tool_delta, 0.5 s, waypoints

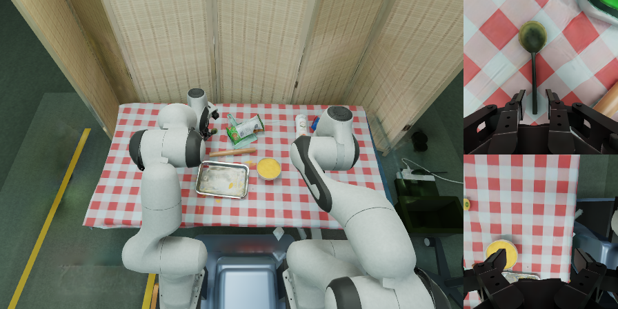R 297 947 505, 0 100 0, 0 0 -100, 85. L -148 1213 836, 0 100 2, 71 1 -71, 25. Camera 1256, 0 86 51, 100 0 0

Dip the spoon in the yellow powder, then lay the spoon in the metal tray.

L502498527498498500501
